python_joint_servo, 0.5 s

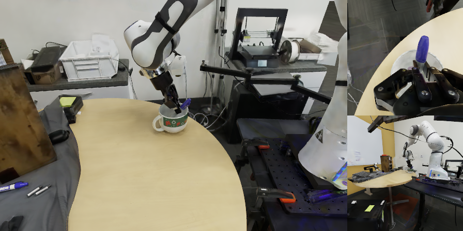R joints -7 36 -20 -108 3 116 -23, 448 -249 94, -45 5 -89, 11 99 0, 17. Camera 452 472 568, 2 -82 -57, -100 -2 0
arm.servo_j([-0.121, 0.623, -0.351, -1.883, 0.046, 2.021, -0.395])
arm.gripper.move(0.017)

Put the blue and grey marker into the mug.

arm.servo_j([-0.132, 0.667, -0.341, -1.868, 0.059, 2.072, -0.406])
arm.gripper.move(0.000)
